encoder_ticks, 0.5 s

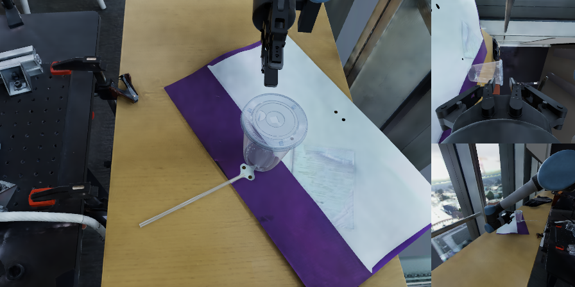R joints -168 -13 44 -31 -159 90, 665 48 124, -15 -99 0, 1 0 100, 37. Camera 543 -304 555, 4 46 -89, 100 -7 2
141,1902,2548,1701,240,3075,37

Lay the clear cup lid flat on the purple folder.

124,1888,2583,1677,223,3074,27
